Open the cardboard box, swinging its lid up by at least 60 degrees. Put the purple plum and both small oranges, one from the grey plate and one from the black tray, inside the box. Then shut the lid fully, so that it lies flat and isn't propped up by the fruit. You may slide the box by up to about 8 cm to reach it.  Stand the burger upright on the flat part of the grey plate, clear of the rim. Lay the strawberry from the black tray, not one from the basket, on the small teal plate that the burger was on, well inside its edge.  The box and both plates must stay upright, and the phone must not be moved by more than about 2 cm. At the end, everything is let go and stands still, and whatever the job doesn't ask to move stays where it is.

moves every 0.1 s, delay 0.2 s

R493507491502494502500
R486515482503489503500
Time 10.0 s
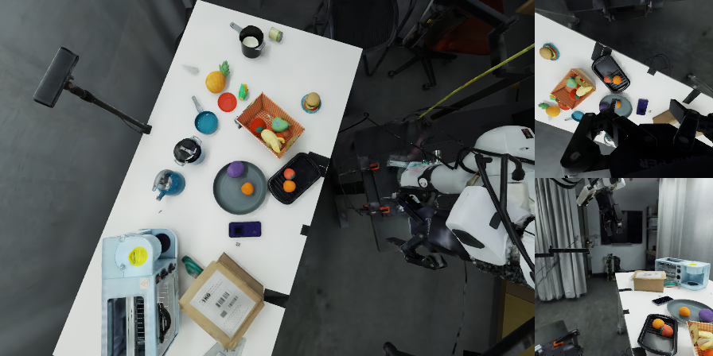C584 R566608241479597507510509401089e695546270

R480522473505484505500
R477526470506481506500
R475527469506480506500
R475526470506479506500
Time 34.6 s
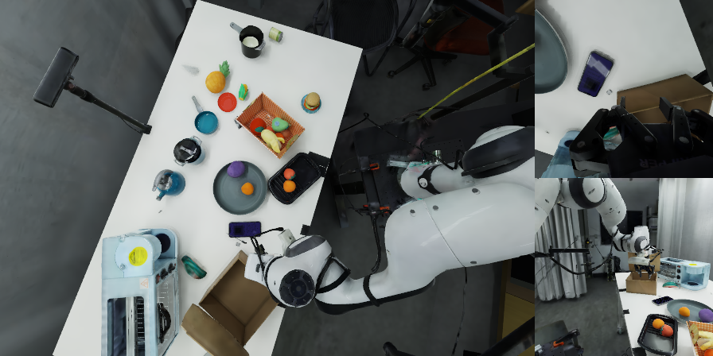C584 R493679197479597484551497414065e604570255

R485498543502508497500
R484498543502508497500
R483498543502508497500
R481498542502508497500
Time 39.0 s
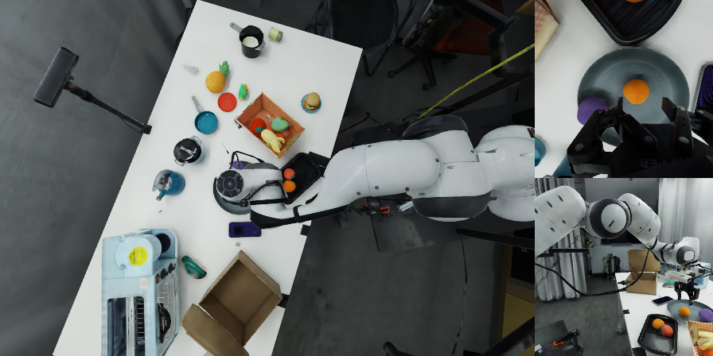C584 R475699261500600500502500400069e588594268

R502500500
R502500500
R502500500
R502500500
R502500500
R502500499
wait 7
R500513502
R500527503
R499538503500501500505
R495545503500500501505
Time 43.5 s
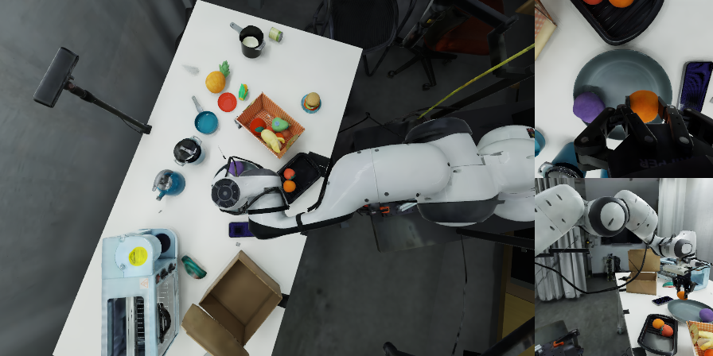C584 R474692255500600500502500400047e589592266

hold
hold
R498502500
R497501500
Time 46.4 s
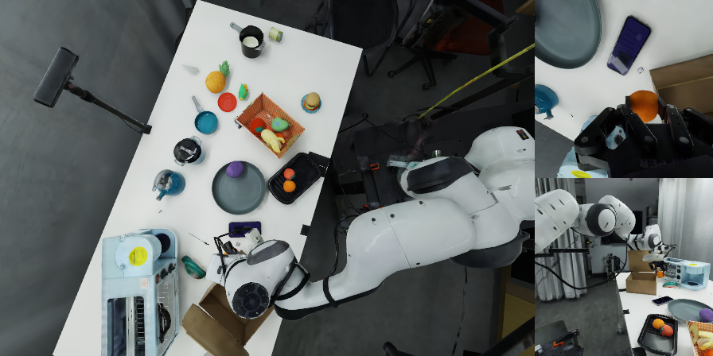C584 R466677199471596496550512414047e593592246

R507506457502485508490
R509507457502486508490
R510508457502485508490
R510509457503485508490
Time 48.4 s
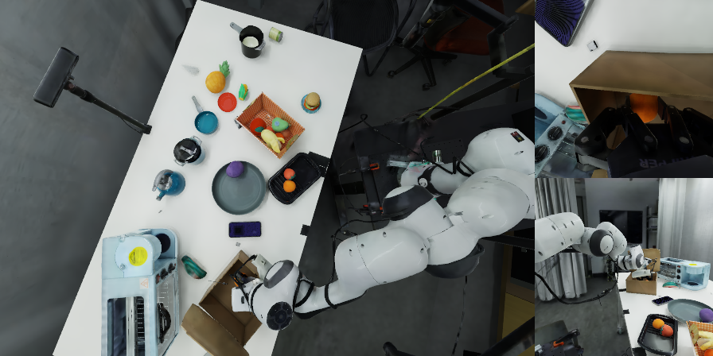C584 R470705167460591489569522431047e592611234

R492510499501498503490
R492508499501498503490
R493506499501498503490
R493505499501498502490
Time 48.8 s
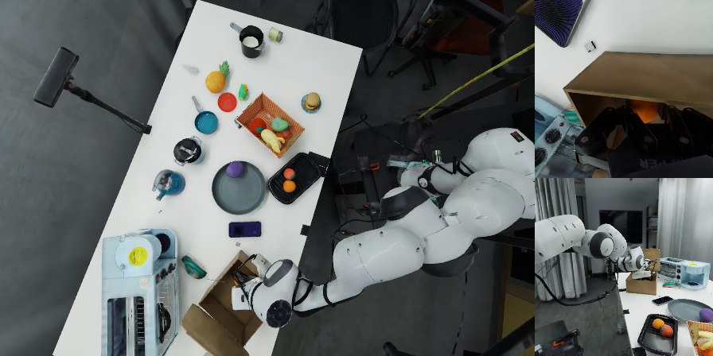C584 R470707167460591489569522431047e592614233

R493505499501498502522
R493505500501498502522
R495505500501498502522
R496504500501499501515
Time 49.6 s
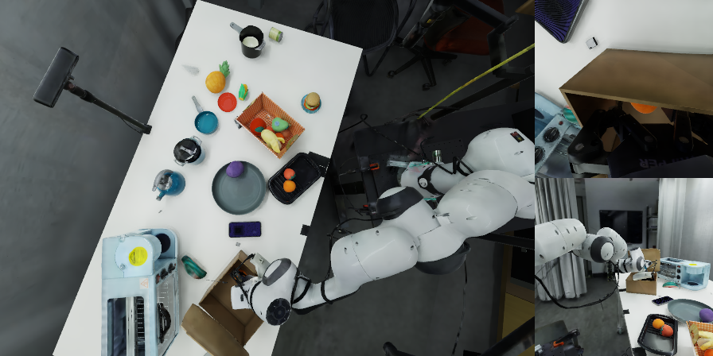C584 R468709167458590489570525433069e592617233

hold
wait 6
R503482503
R505464504
R509442506
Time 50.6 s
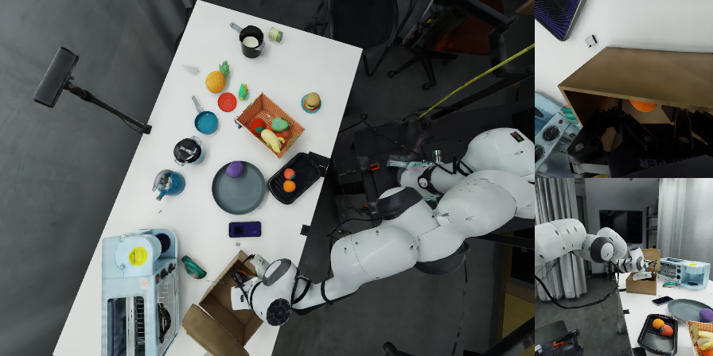C584 R468708166457590488570525433069e592617233

R513425509
R515427519502501497500
R518436530503501495500
R518459543505501494500
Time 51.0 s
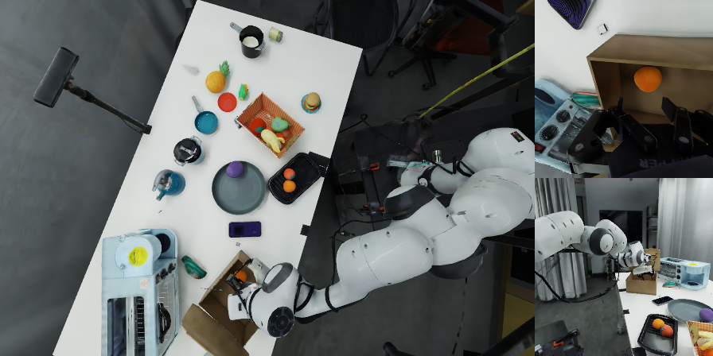C584 R466693166455588486570525433069e593608235

R516477552505502493500
R514492556505502492506
R513500556505502492506
R512502554504502492507
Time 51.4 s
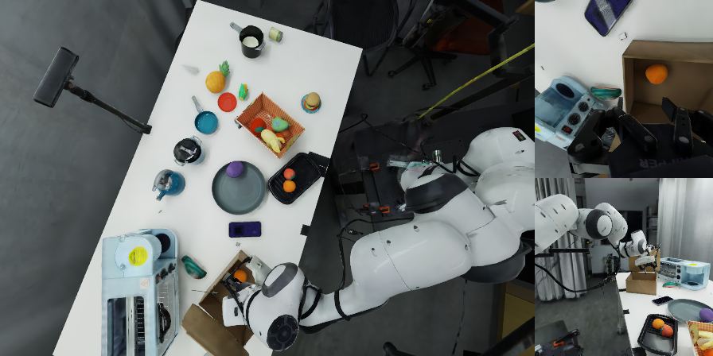C584 R467679178456589490569526433070e594593240

R511501552504501493500
R511499551504501493505
R510497550503502493500
R510497550503502493505
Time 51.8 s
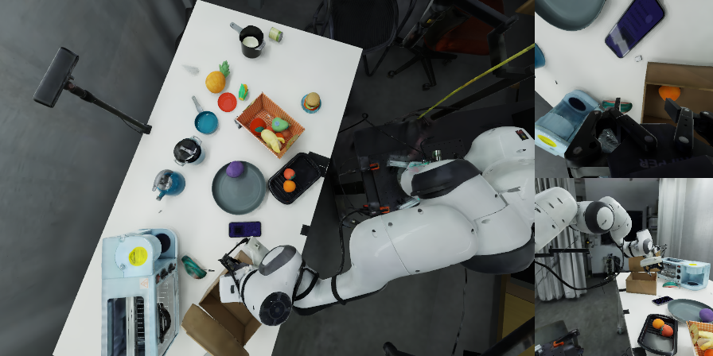C584 R466680194460591495570527433077e594588246

R510497550503502493500
R510498549503502493500
R510499549503502493500
R510500549503502493505
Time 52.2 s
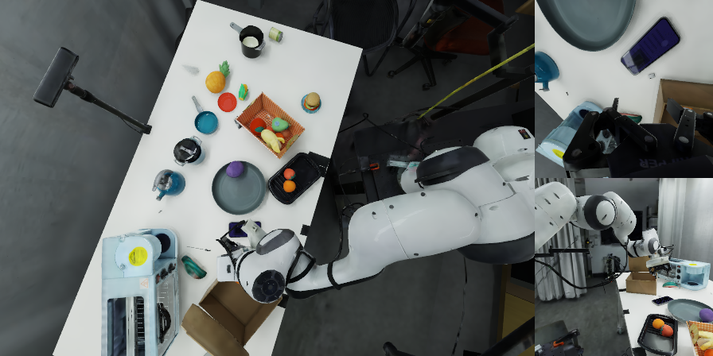C584 R465681209463593499570527433082e594586252

R509501549502502493505
R508502549502502493506
R508502549502502493500
R508503548503502493500
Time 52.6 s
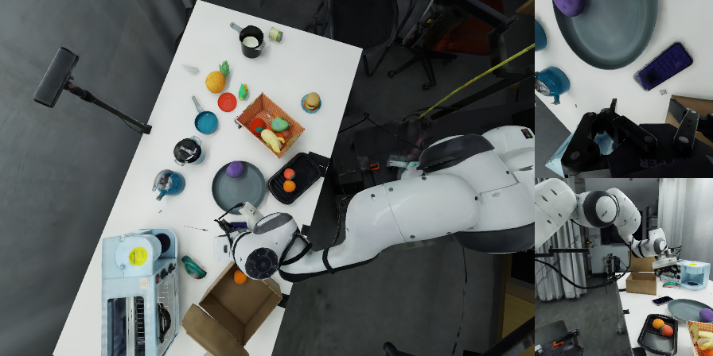C584 R465682222466594502570527434088e594585256

R507504547503502493500
R507505546503502494500
R505506547502502494500
R504508547502503494500
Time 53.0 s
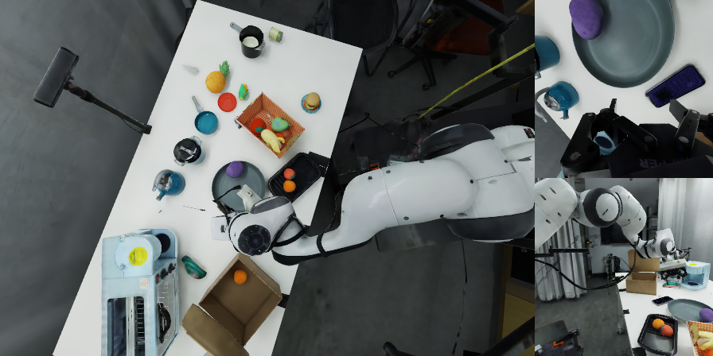C584 R464684238470595506570526434089e593585261

R503510548502503494500
R502513547503503495500
R500514546503502495500
R498515545503502495500
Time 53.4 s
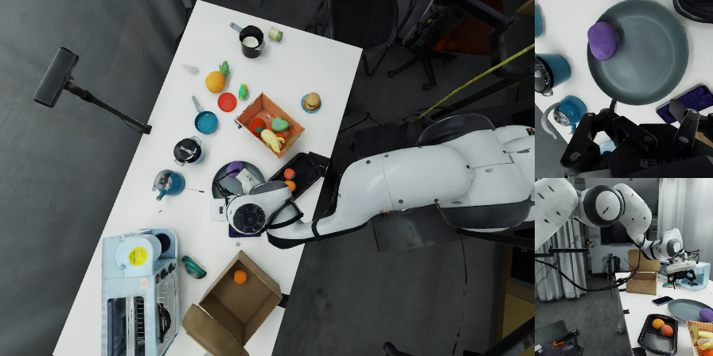C584 R465686251474596509570526433089e592585265

R496515545502502495500
R495514543502502495500
R494512538502502496500
R494511531502502496500
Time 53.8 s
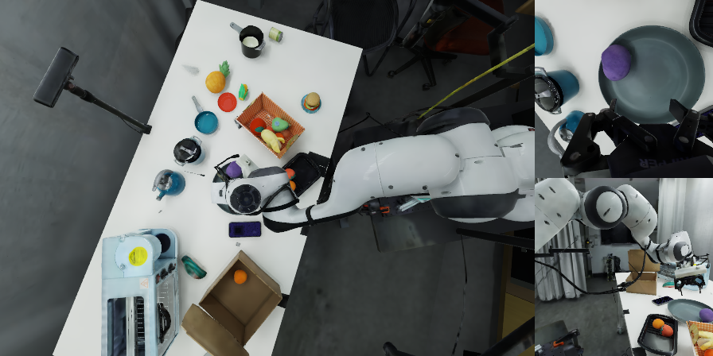C584 R465690265477596513570526434089e591587269

R495507519501502497500
R496505515501502497500
R496504514500502497500
R496504515500502497500
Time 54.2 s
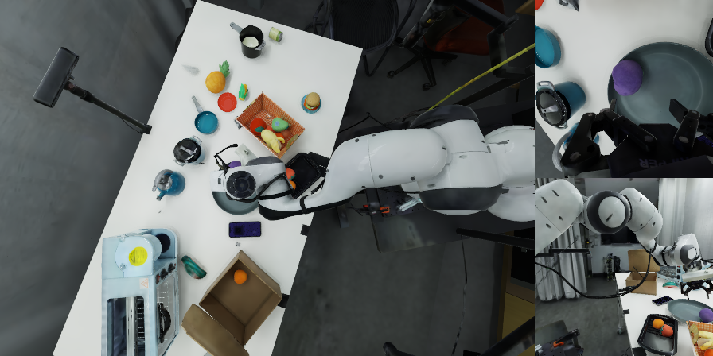C584 R464694274480597515570525434089e590591272

R496504515
R497504514
R497504512500501498500
R498504511
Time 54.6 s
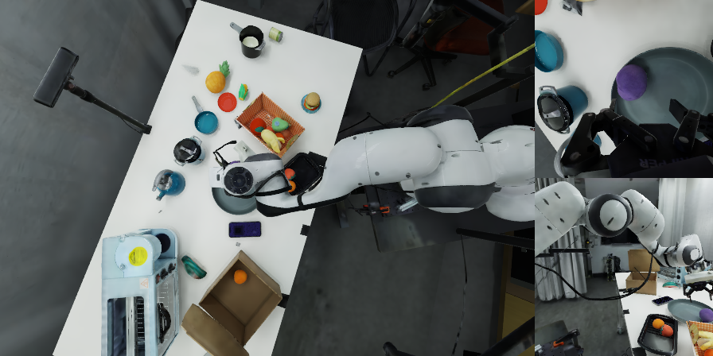C584 R464694278481597516570525433089e589592273

R498503511
R498502508
R498501506
R498501504
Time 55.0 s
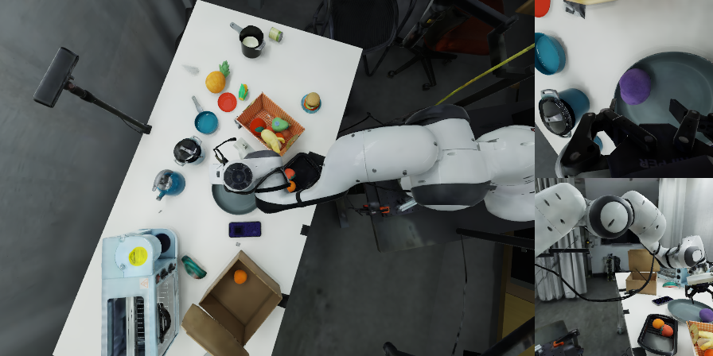C584 R463695281481597516571525434089e589593274

R499501502
R499501502
R499500502
hold
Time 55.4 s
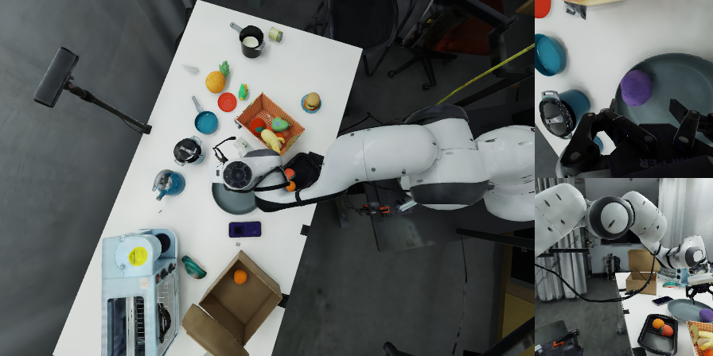C584 R463696281481597516571525434089e588594274

hold
hold
hold
hold
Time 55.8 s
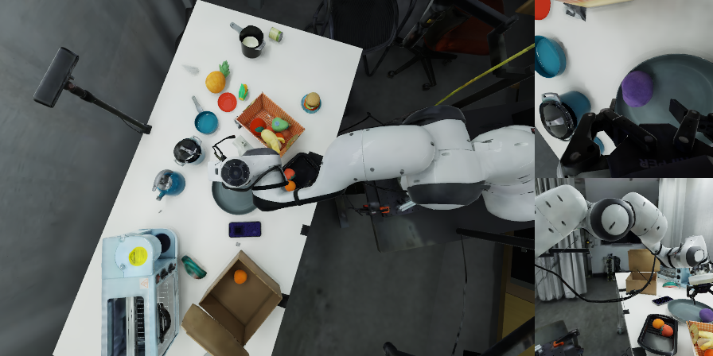C584 R463696282482597516570524433089e588595274

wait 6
R499511502
R497522505
R495532508
R492537509
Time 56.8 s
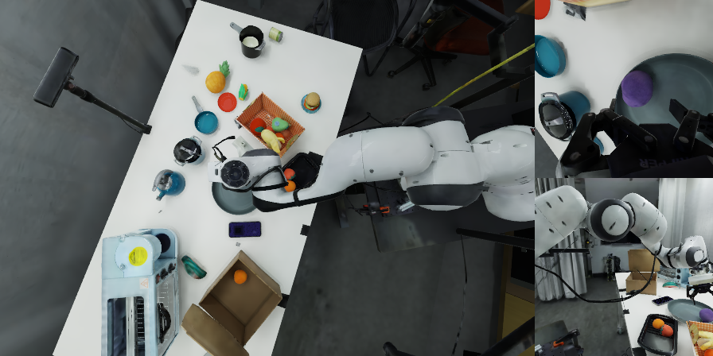C584 R463696282483597516570524433089e588596274

R489535509
R487531508
R487522506500500502500
R488514505
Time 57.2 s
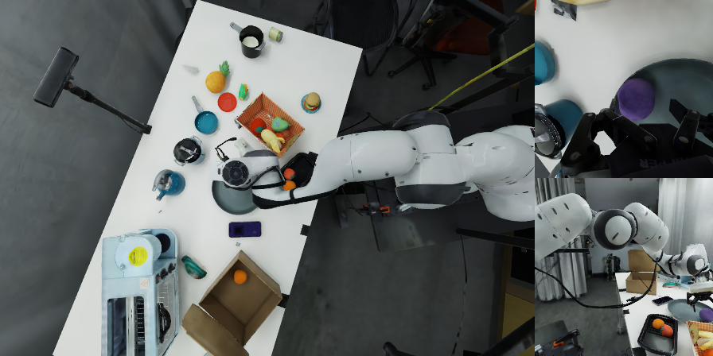C584 R464706284485597517570522432089e586602274

R490507503
R492503502
R494502502
R495501501
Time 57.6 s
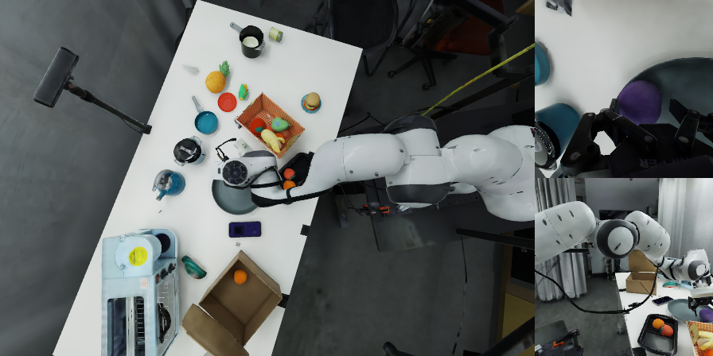C584 R462711285485597517570523432089e585608274

R496502501500499501460
R497502501500499501460
R497502501500499501460
R497503501500500501460
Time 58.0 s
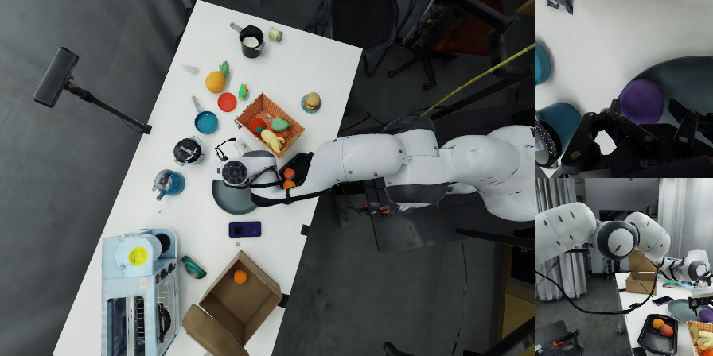C584 R461711285484597517570523432082e584609274

R499494501500500501460
R499485500500500501460
R500466497500500501460
R501447495500500500460
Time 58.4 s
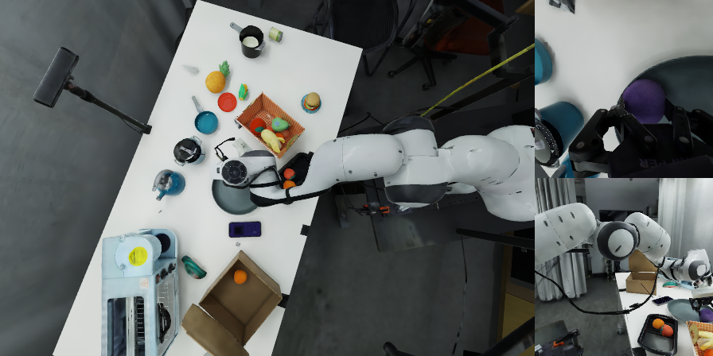C584 R461711286483597517570524433064e584608274

R504433482
R509427470
R512445472
R514467480
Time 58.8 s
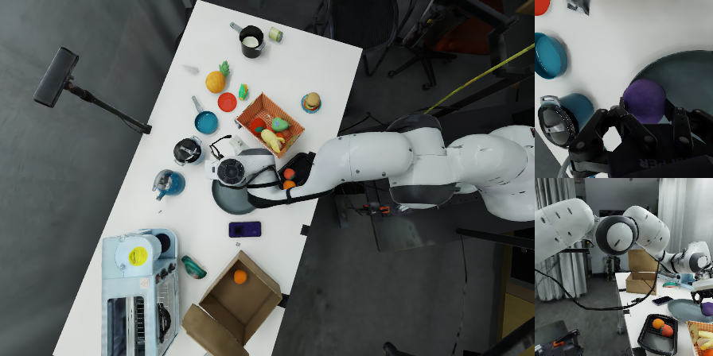C584 R458699284481597518569526433064e585604273

R515487491
R515498499
R514500501
R512497501
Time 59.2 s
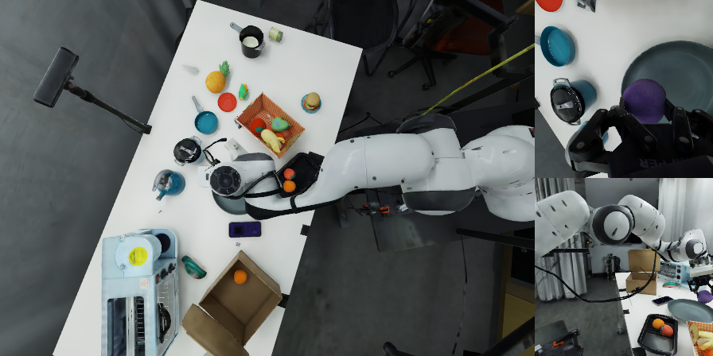C584 R458689278482597517571525434064e587598271

R510496500
R509497499
R507500498
R505503498
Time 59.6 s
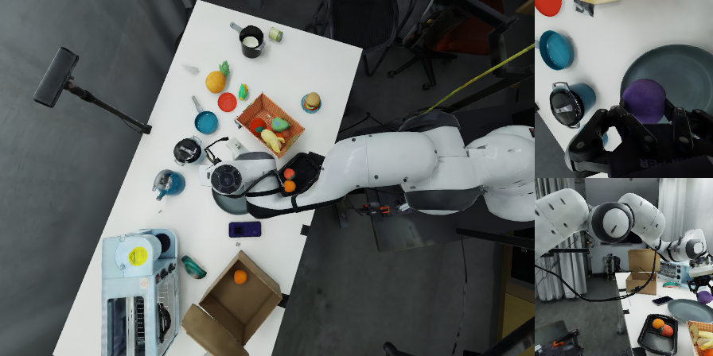C584 R459688279482597517570525433064e587596271

R502504499
R499503500
R497502501
R496500501
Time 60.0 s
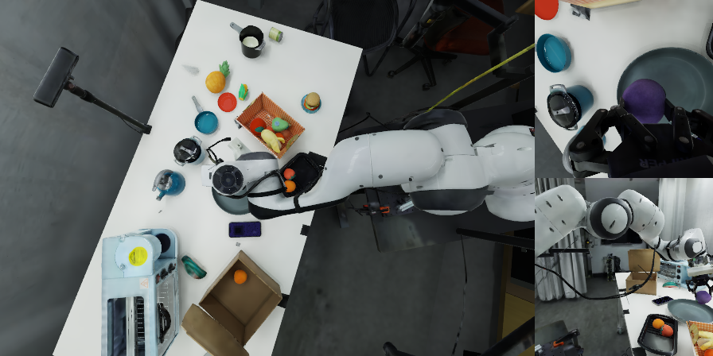C584 R462688278484597517570523432064e588594271

R496500501
R497500500
R497500500
R498501500
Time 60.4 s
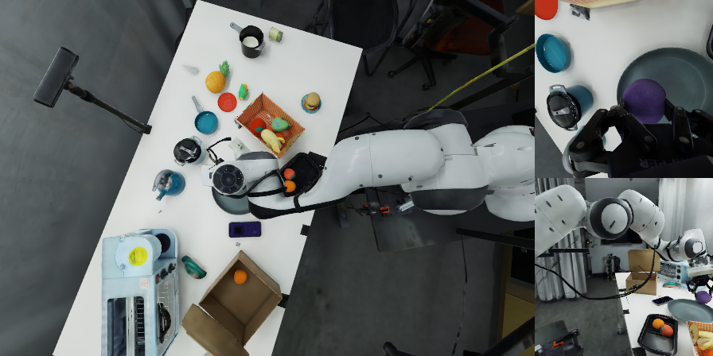C584 R462688278484597517570523432064e588594271

R498501501
R498501501
R498501501
R498501501
R498498486500496502490
R497496471500492503490
R498494459501488503490
R502492453502486503490
R505489452502485502490
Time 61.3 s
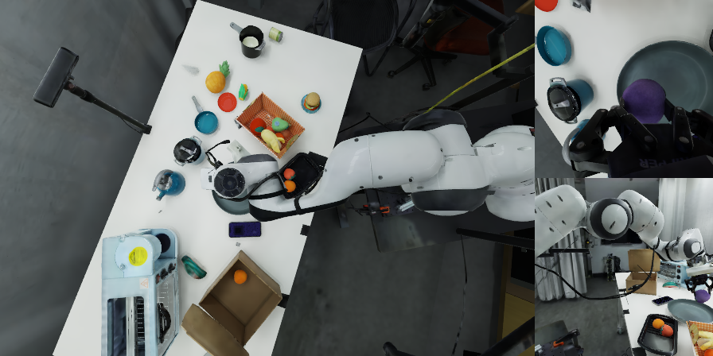C584 R460687274480597516571525435064e588594271

R507487453502485502490
R508486456502485502490
R508486457503485502490
R508487458503485502490
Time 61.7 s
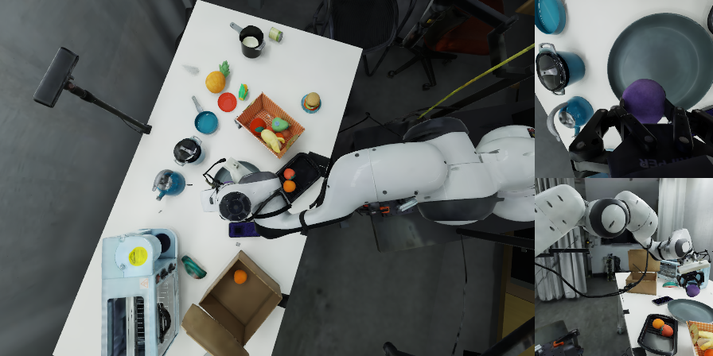C584 R458686258474596513578529445064e589592266

R507488457503485502490
R507488457503485503490
R507489457503485503490
R508489457503485503490
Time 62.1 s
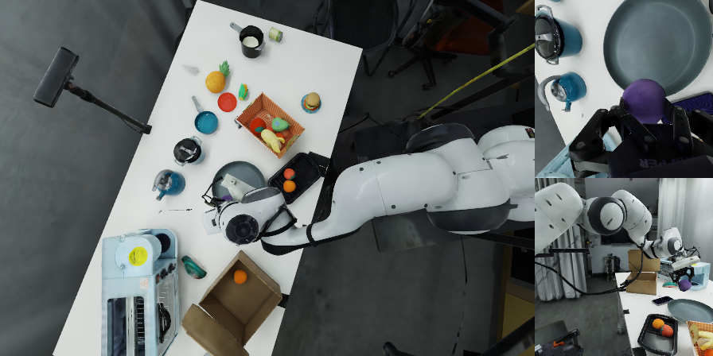C584 R457682244469594511584533457064e590590262

R508489457503485502490
R509489458503485502490
R509490458503485502490
R510491458503485503490
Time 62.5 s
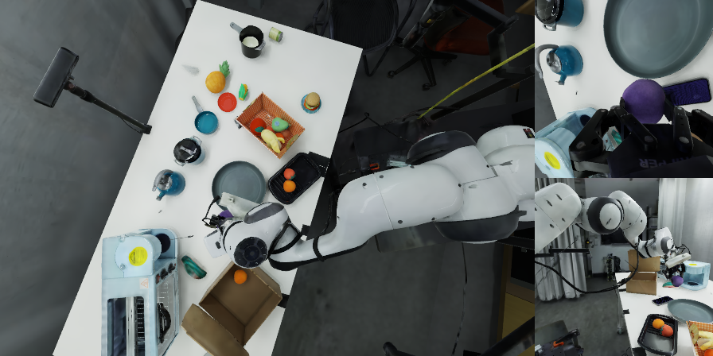C584 R458680229463593507588537470064e591589258

R510491458503485503490
R512492457503485503490
R513492458503485503490
R513493458503485503490
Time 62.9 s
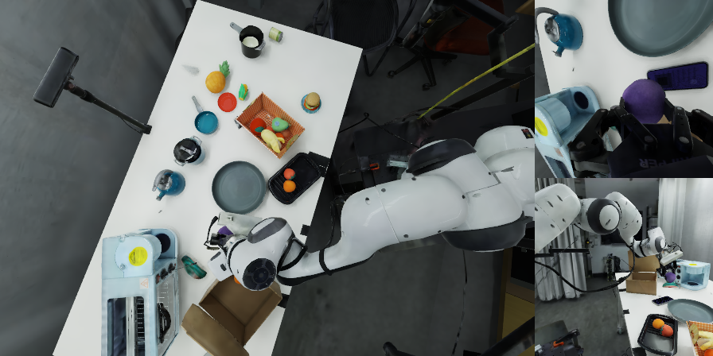C584 R458678215459591503590541483064e592589254

R514493458503485503490
R515494458503485503490
R515495458503485503490
R516496459503485503490
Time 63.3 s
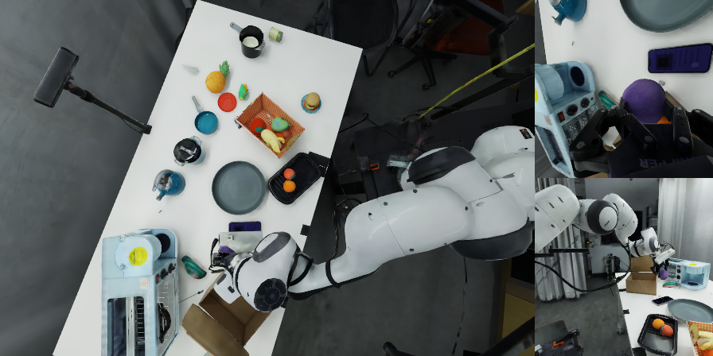C584 R461676200455589498589545496064e593589251

R516497459503485503490
R517498459503486503490
R517499459503486503490
R518500458503485504490
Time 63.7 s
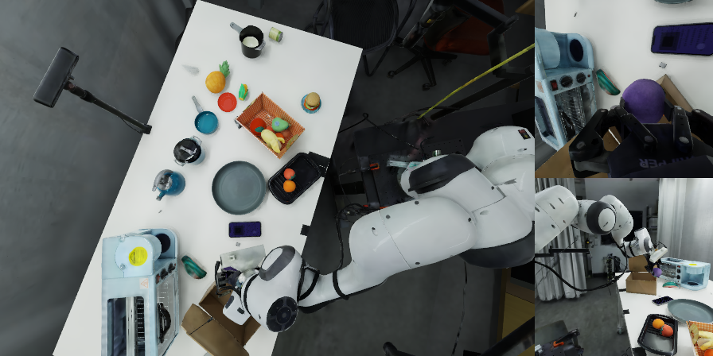C584 R464675186452588492587548509063e594589247

R518501458503485504490
R518502458503485504490
R517503458503485504490
R516504458503485504490
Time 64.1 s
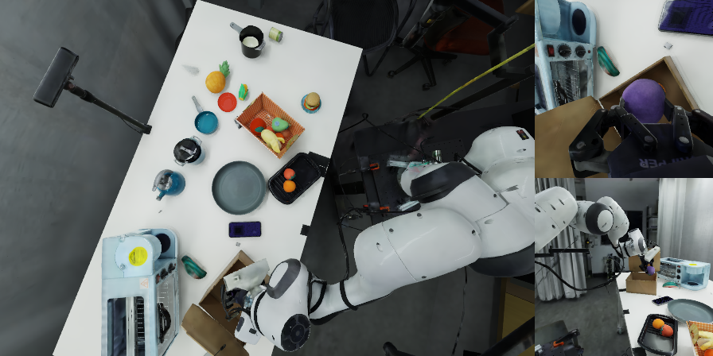C584 R469674172450586487583552522063e595589244

R515504457503486504490
R515504457503486504490
R513504456502486504490
R510509456502486504490
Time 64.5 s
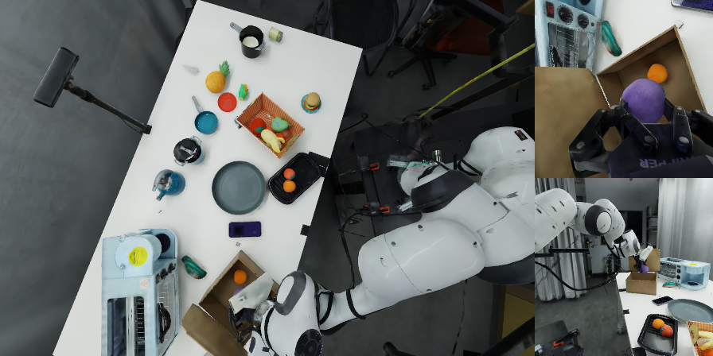C584 R475675159449584481577554534063e596590240

R507515458502486504490
R501529468502489504490
R496540478501493503490
R491547486501496502490
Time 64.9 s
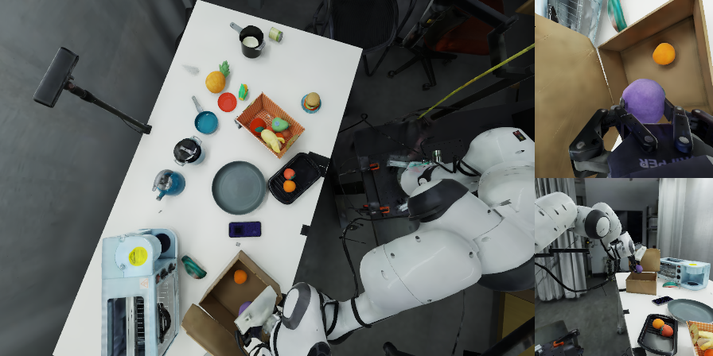C584 R480677146450583476570555544063e596593236

R488550492501498502490
R486548494501499503490
R487542493501499503490
R488533493501499503490
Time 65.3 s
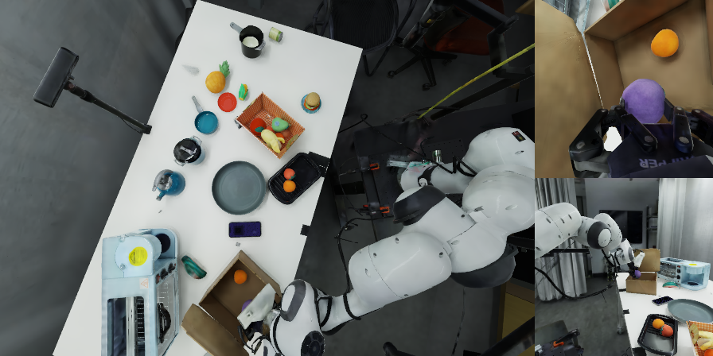C584 R481690143451583474569555547063e594602233

R489526492501499503490
R490521493501499503490
R491517494501499503490
R492515495501498503490
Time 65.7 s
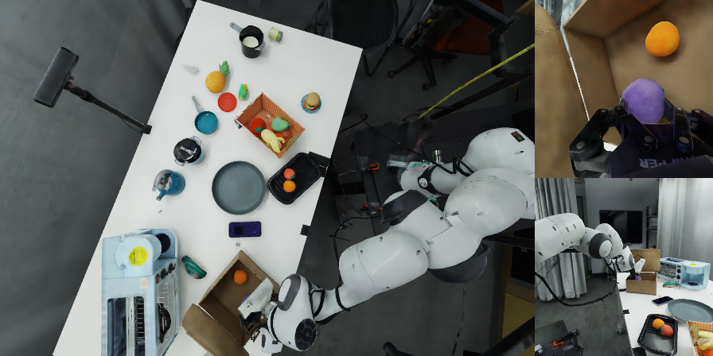C584 R479701142451583474569555546063e593612231

R493513496501498503490
R494510496501499503490
R494510496501499503490
R495510496502499503490
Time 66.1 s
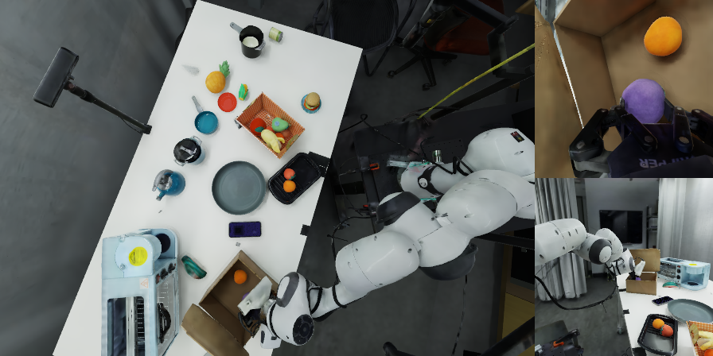C584 R478706142451583474569556546063e593617230

R495509496501499502490
R496507496501499502490
R496505496
R497503496502498502490
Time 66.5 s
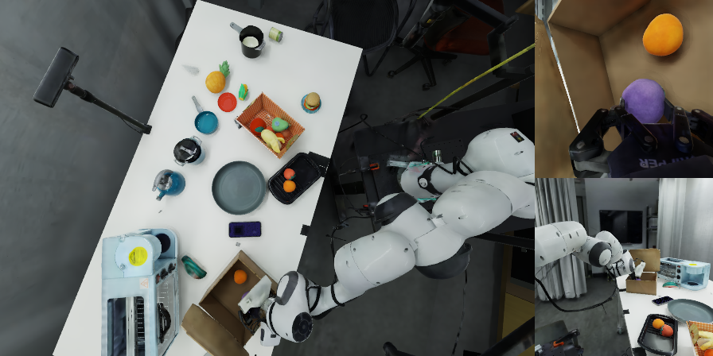C584 R478708141450583474569556546063e593620230

R497503496502498502490
R497503497502499502522
R498503497501499502522
R498503498502499501522
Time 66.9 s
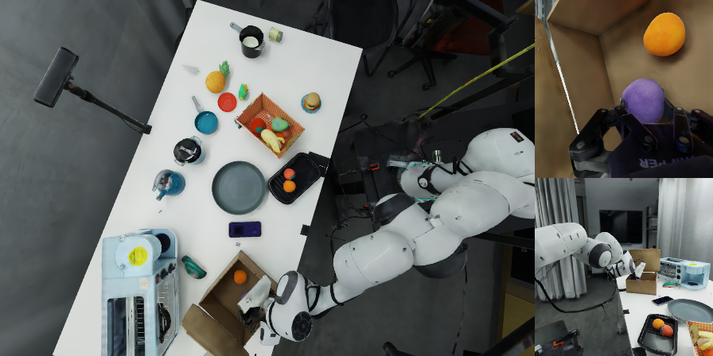C584 R477708141450582474568556547063e593621230

R498503498502499501515
R498502498502499501506
R499503498
R500503499
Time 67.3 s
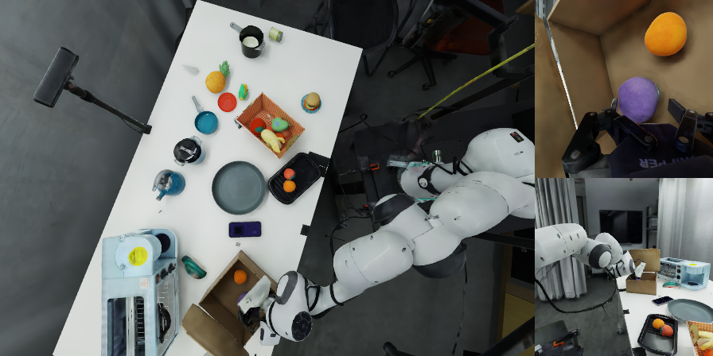C584 R477708141449582474567557547085e594622229

hold
hold
hold
hold
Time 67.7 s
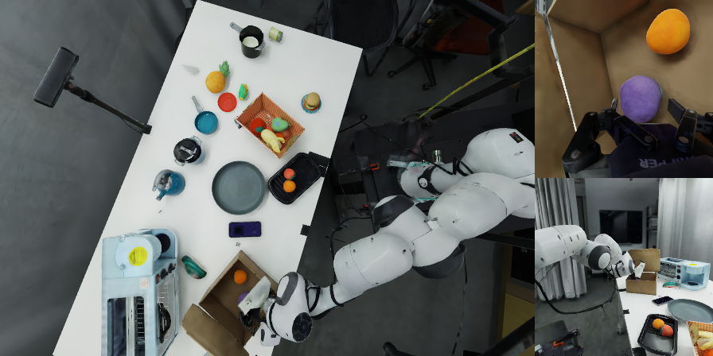C584 R477709140449582474567557548085e594624228

hold
hold
hold
R502483501
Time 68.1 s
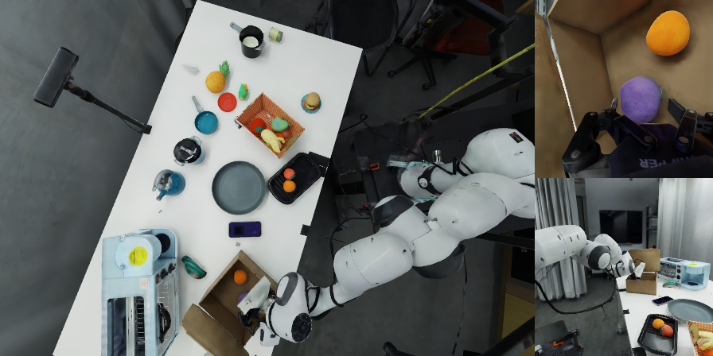C584 R477709140449582475567556548085e594623228

R504466502
R507443504
R511427507
R517427517
R524434525501501496500
R530454536501503493500
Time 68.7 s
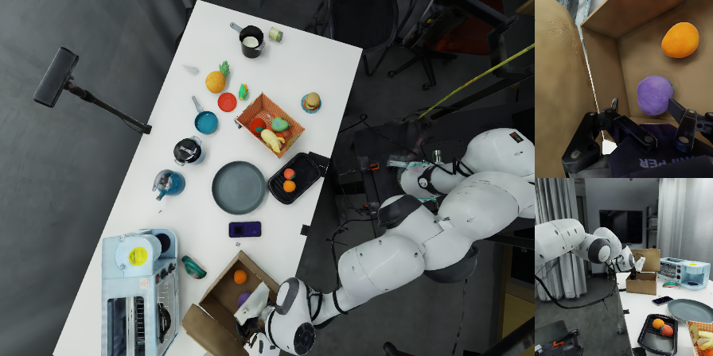C584 R475694139447580473565559548085e594614229

R535472545502505491500
R537488550502505490500
R539496552502505490500
R539499552502505490500
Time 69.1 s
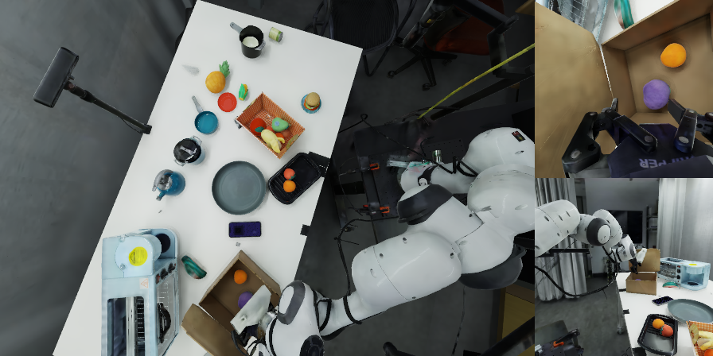C584 R476680147448582475568557547085e595597235

R539499551501506490500
R539497550501506491500
R539496549501506491500
R539495549501505492500
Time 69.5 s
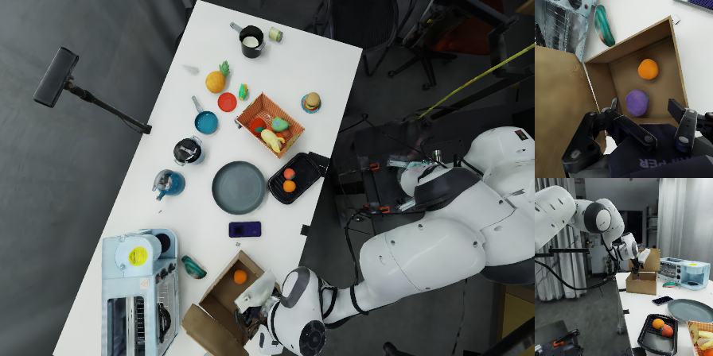C584 R481680161454586480574550544085e597586242

R538495549501505492500
R538496549502505492495
R538496548502504492495
R538496548502504492495
